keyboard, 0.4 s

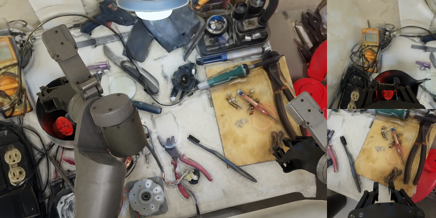R 238 853 204, -32 84 44, 81 0 59, 19. L -205 767 298, -55 67 51, 80 24 55, 34. Camera 965, 0 95 31, 100 0 0

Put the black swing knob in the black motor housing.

R> a3 w2 z2 L> f81 k11 l4 x34
